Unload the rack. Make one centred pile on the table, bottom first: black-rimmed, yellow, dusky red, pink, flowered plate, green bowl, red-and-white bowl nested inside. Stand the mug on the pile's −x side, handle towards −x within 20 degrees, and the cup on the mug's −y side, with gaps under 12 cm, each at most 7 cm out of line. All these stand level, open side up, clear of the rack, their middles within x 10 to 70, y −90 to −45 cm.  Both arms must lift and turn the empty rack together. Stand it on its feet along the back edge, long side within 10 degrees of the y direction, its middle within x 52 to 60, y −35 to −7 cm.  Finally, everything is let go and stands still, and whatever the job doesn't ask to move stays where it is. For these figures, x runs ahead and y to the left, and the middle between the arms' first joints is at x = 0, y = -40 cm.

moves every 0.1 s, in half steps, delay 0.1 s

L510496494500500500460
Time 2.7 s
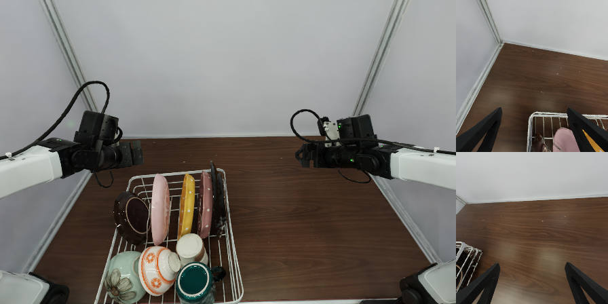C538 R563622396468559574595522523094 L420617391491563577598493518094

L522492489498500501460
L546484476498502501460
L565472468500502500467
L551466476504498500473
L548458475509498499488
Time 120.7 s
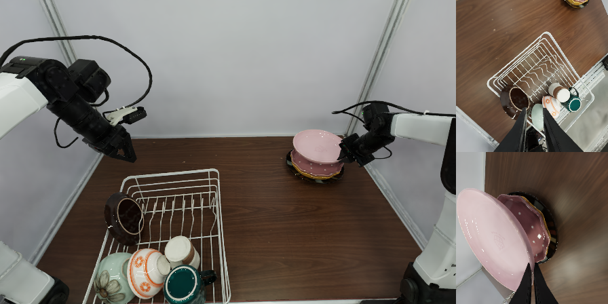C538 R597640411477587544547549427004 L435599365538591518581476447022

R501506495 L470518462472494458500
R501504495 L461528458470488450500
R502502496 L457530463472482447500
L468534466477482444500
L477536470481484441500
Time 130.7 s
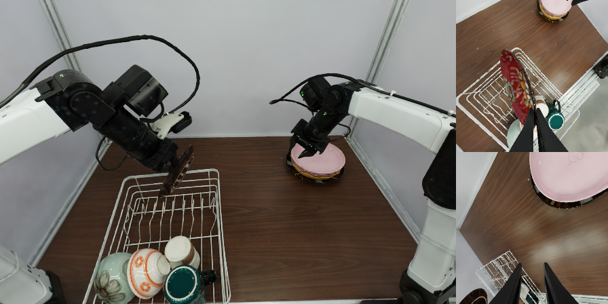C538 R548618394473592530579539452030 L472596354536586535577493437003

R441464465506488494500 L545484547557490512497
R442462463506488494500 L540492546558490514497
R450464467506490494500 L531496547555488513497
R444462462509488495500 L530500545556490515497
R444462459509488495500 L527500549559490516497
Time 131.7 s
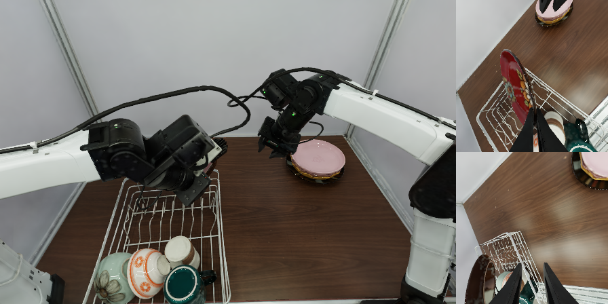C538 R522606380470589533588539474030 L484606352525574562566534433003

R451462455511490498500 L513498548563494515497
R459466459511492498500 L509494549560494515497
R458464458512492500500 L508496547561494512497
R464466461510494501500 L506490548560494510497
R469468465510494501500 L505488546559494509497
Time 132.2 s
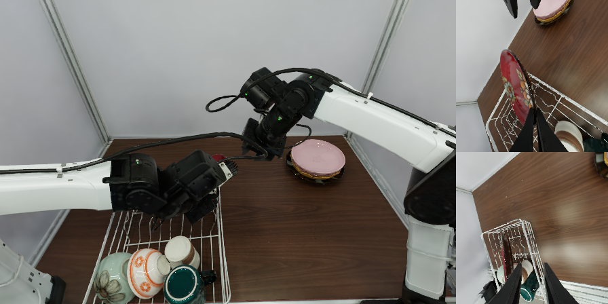C538 R511602372467587536590541484031 L487615353523564573555553436003

R479472473507496500500 L503476543551492504497
R485476479507498500500 L503468543549490500497
R490478483507498500500 L501464539548490499497
R491480485507498500500 L497468537547488500497
R491480485505498501500 L493470535542488500497
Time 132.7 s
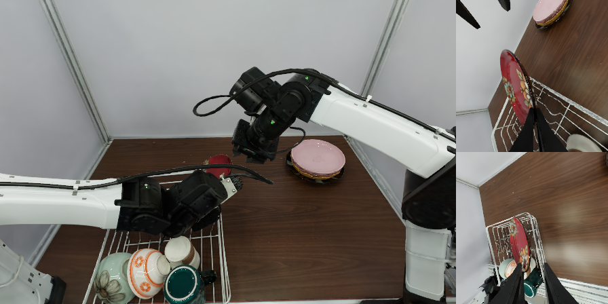C538 R506599367465586537590542490031 L488620354525555580547565441003

R492478486 L492466533538486498497
R497480490 L492460533535484495497
R497480490505500501500 L491462531535484495497
R495482489 L490466530535484495497
R495482489505498501500 L487470529535484495497
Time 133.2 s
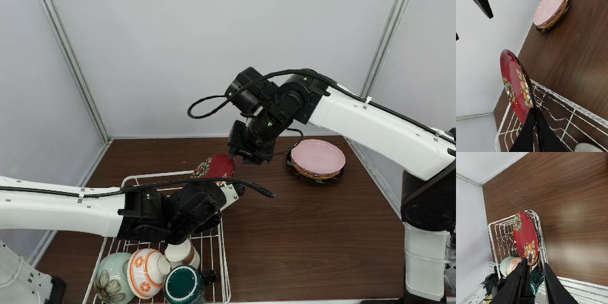C538 R504598365463585538590543492031 L489620355527549583544570444003

R498482492 L486470527530484496497
R502484496 L487462529529482494497
R504484500 L489458528525480492497
R504484500 L486460527525480492497
R504484500 L485464525524480493497
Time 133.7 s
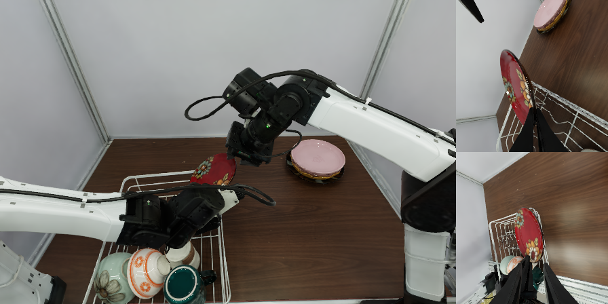C538 R503597364463585538590543493031 L490621356527546584543573446003

R504484500 L484466524522480494497
R504484500 L484470519518482496497
R503486498 L484476517514484496497
R503490498 L486482511511488498497
R503494498 L488488507506492499497
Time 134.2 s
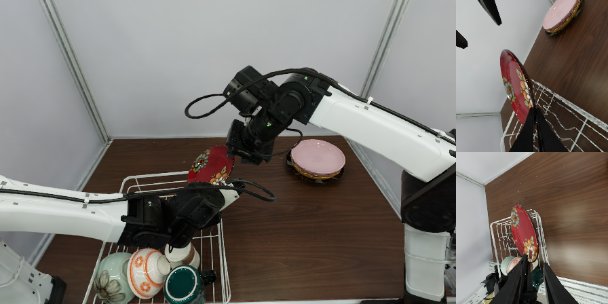C538 R503596364463584539590543493031 L489617358523539589548575455003

R503494498 L491494505504494500497
R502494499 L496500500
R502494499 L497502499
R502494499 L499504498
R502496499 L501504497
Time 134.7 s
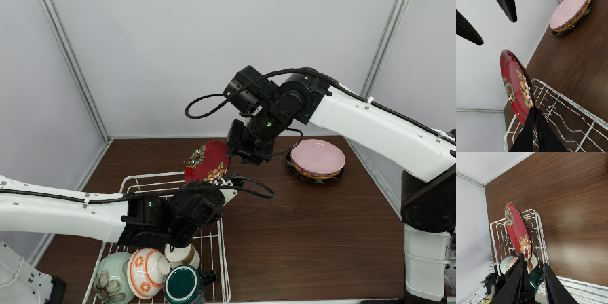C538 R503596364463584539590543493031 L488616359521536591550576459003

R502496499 L502504499
R502496499
R502496499 L502504499
R502496499
R500496500
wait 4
R495506503
R491514508503500501500
R485526514504498500500
R479538520
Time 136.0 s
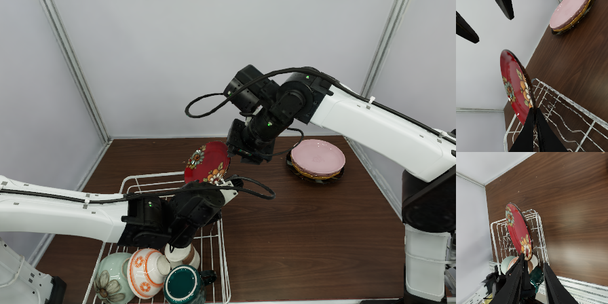C538 R503596364463584540590543493031 L488616359521536591549576458003

R478540521506498499500
R476538522507496500500
R478536521507496500500
R481532519506496499500
R484524519507496500500
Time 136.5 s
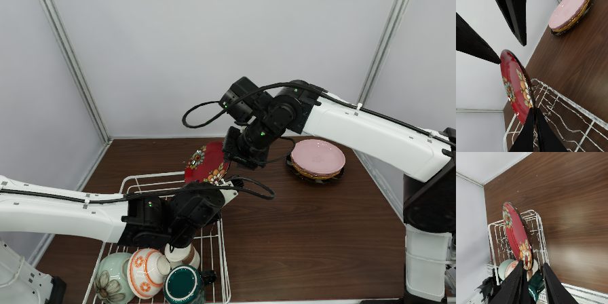C538 R501602366462583540590543494031 L488616359521536591549576458003

R484524519507496500500
R488526514505496497500
R489524513
R489522513
R491522512
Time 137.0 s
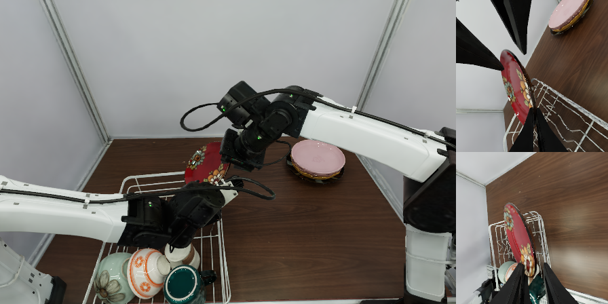C538 R499603367461582542589545496031 L488616359521537591549576458003

R492524510
R494524509
R494526509
R494526509
R495524508
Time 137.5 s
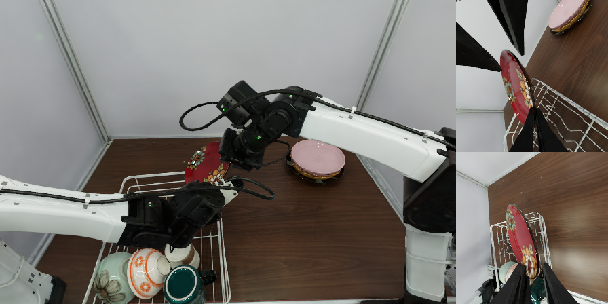C538 R498603367460581542589545497031 L488616359521537591549576458003

R496522505
R496520505
R498518504
R498514504
R499508503
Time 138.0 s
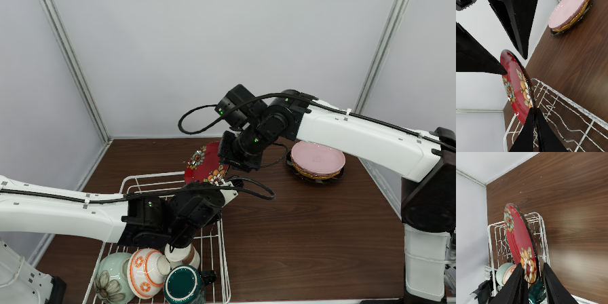C538 R498606368462582542590543498031 L488616359521537591549576458003

hold
hold
hold
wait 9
R501498497501500502469
R501498497501500502469
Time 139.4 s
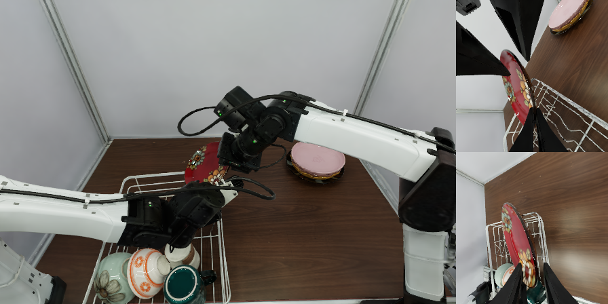C538 R498607368462582542590543498018 L488616359521537591549576458003

R501498497501500502482
R495494496 L503500498
R495494496 L503500498498502501526
R495492496 L503498498500502500526
R496492498 L503498498500502500522
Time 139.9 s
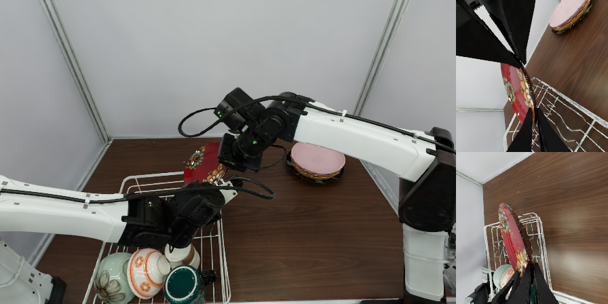C538 R499609368464583542591541497005 L487616359520536591550576458027

R495482499501500506496 L503498498
R493480500501500506496
R493480500501500506496
R494480501501500506496
R497480502501500506496 L500498493
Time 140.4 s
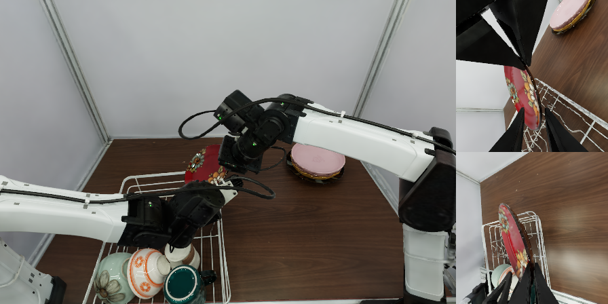C538 R499609368464584541591541497005 L488616359521536591550576458028

R497480502503500505496 L500496488
R502484508501502506496 L495492477
R509488515501504506496 L488490470497500499500
R524498532498510508496 L479492461491494496540
R540504550496514509496 L467490457488488491540
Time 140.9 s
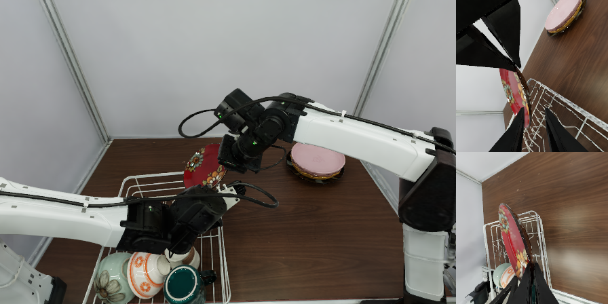C538 R498608369462583541590542497005 L489617354524538589547576455043

R558512565495518510496 L459494459480482486540
R570520569493520511496 L455502464476478484526
R559520555493516511496 L456506473477476486520
R555520551493514511496 L456512473473476483507
R552518550492512514496 L459514467471476483500
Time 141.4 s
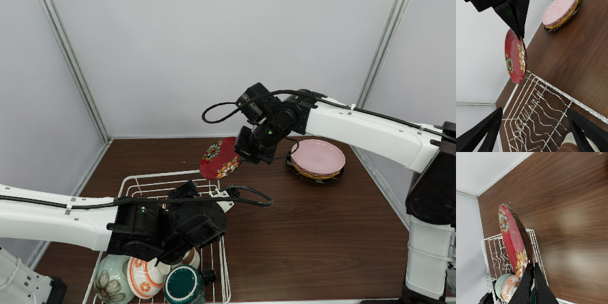C538 R510611381464583542587546484005 L485618347519547586556567451092

R551520546492512514496 L461516467470478481500
R562524551492512514496 L464514464468476482500
R566524551495514515496 L464516461465476481500
R559520543495512515496 L467512461466476483500
R562520544495512515496 L468514459466476483500
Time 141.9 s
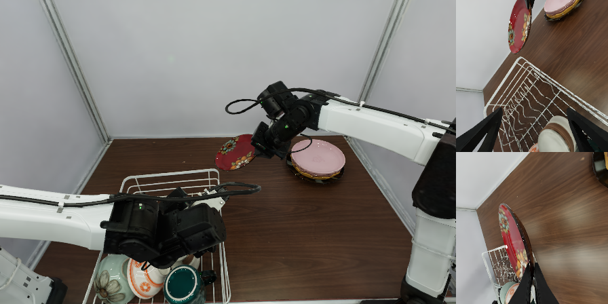C538 R523616392463583541582550472005 L481620341516559579568552448092

R564520543496510516496 L465516458466474486500
R561520538496508516496 L468516459467476488500
R567524537496510516496 L467516457467474488500
R567524537499510517496 L467516454465472489500
R559522532500508516496 L468516456466474490500
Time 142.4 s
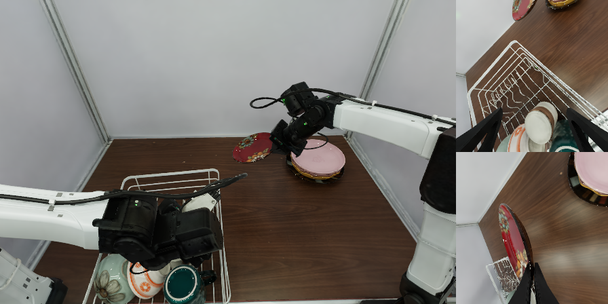C538 R537620401462582543574555461005 L478623334513571569578536449092

R565522530500508516496 L470514455466472490500
R565520530501508518496 L470518455464472491500
R563520527501506518496 L472518454467472492500
R567522525504506518496 L474518453465472493500
R568522524504506518496 L473518451465472493500
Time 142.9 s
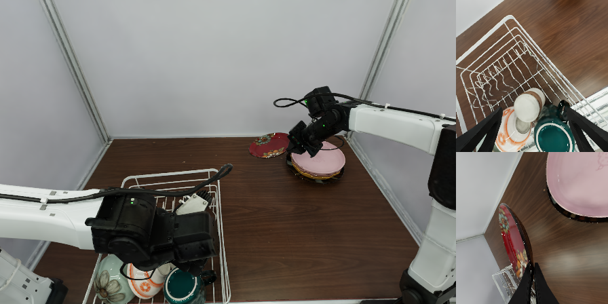C538 R552625408461580546565559452005 L476625327511581557587520455092

R561520519506504517496 L475516455466472495500
R565520519507506519496 L476518454467472496500
R567520518509506518496 L477518451466470495500
R562518514509504518496 L476518454467472496500
R567520513511506519496 L478520452466470497500
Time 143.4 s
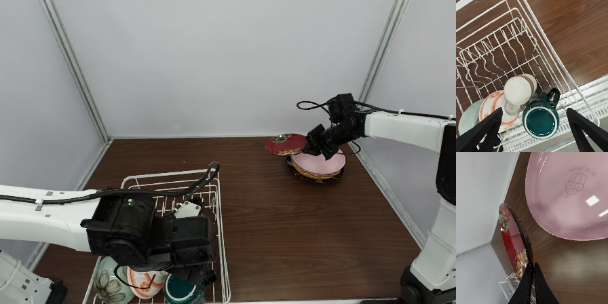C538 R567630412460577550554564445005 L476628319511589543593506464092

R567520513513506518496 L478522452466470497500
R562520509513504518496 L477520455467470499500
R565520510515506517496 L478526457468472501500
R559518509518504517496 L479528461472474503500
R551518504517504516496 L479532466474476504500
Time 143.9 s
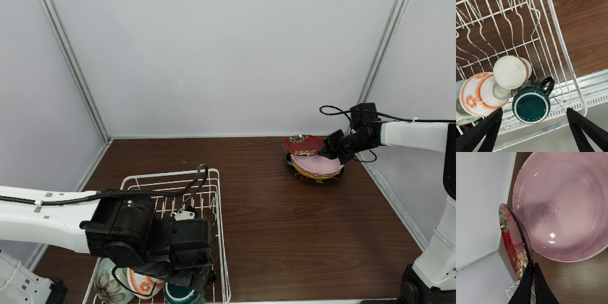C538 R583636415460571558543570443005 L476630312511595529597495477092

R533510501516500514496 L477530474481480507500
R522504501514498512496 L478534479484484508500
R514502501514496512496 L478534483486488508500
R515506498513498511496 L480536486488490507500
R517510494511498510496 L481534488489490509500
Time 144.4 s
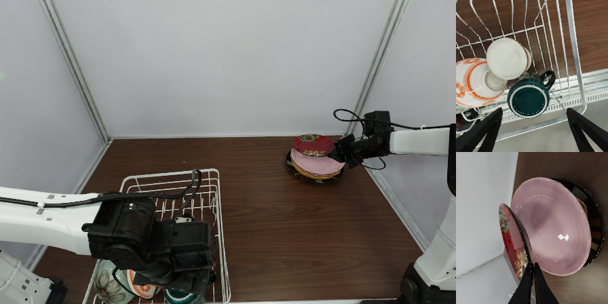C538 R590638417460566564537575446005 L475633309511597522598492484092

R515510493508498509496 L482530490491490508500
R507506493507496507496 L481524493494492509500
R505506492507496507496 L481528495494492509500
R505512490505496509496 L479530496495494510500
R507516489505498509496 L478532499495494510500
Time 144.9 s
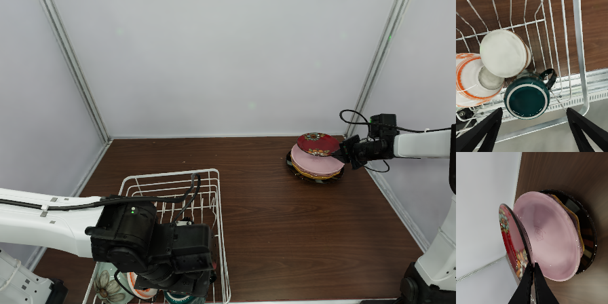C538 R594638417461563567535577447005 L476635308512597521599491486092

R507514489505498509496 L478528499495494510500
R501512490504496507496 L478526499495494510500
R494508490502496508496 L478522499496494512500
R492508491502494508496 L478522499496494512500
R491508489502494508496 L477520500496494512500
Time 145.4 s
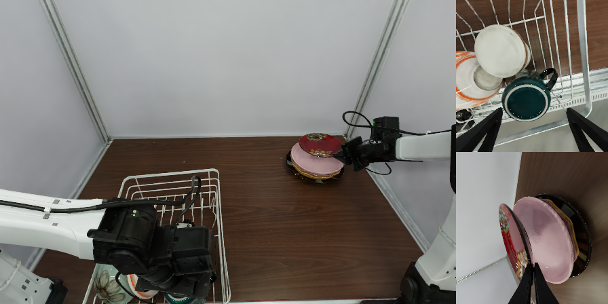C538 R595639417462562568535578448005 L476636308512597520599490486092

R491508489502494508496 L477520500496494512500
R494508490500496507496 L478518499497494511500
R496504493 L481514500498496508500
L485508502500496507500
L489502502
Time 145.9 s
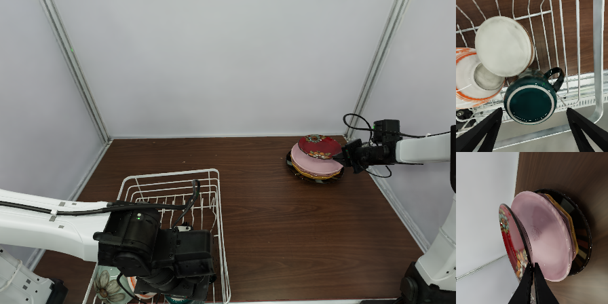C538 R594640416458561568533580449005 L474639308508598519599494488092

L494498501
hold
hold
hold
L503498501
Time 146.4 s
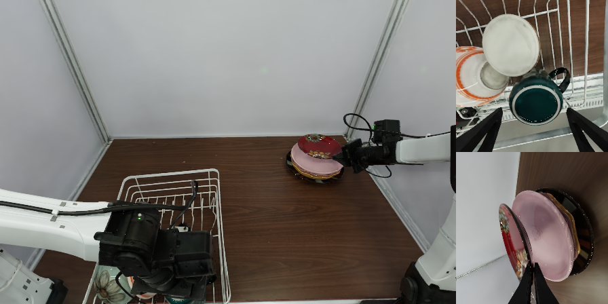C538 R594640416458560568533580449005 L473639308506598519599496489092

L504498500
L503498501
L503498501
L503498501
L503498501
R502508499 L504500502
R500514500 L504504502
R500528500 L505512504
R500538504 L506518506
R500532507 L505518504
R501538509 L501524506503502501500
R501544509501502497496 L501524506
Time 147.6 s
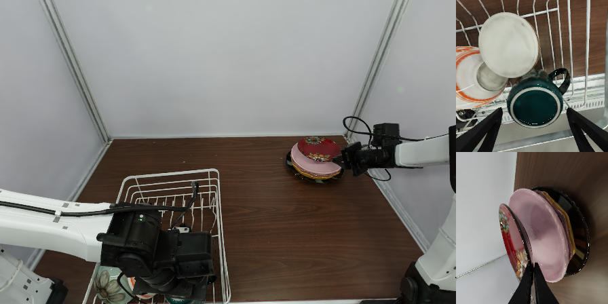C538 R594642415458560568533580450005 L473640308506598519599495490092

R500550507 L502524508
R499552505 L502522508504502500500
R500546507 L503520510
R499542510 L503522510507502500500
R498538508 L503522510507502500500
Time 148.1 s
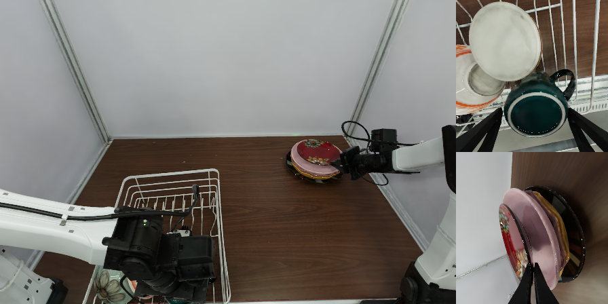C538 R594647415458559569532580450005 L473643308506598519599495490092

R498538508 L502522511507502500500
R499536505 L502518511
R499532505 L501512509
R498530504 L502510508
R498528504 L501508506
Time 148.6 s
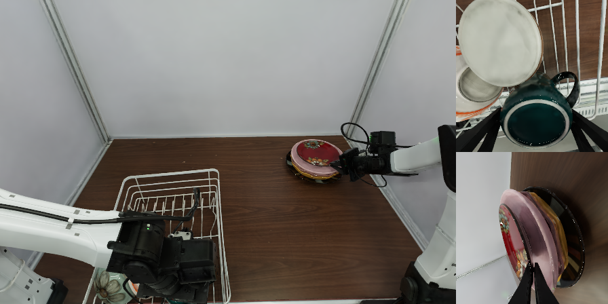C538 R594648415458559569533581451005 L474645309507598520599495490092

R498530504 L500508507
R498526501 L499508505
R500516500 L499508505
R499508498 L500504504
R500510496
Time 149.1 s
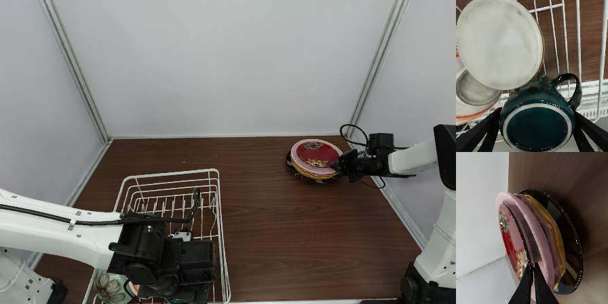C538 R595651416459559569533581451005 L474646309506597522599496490092

R500510496
R500508496
R500508496
R500508496
R500508496
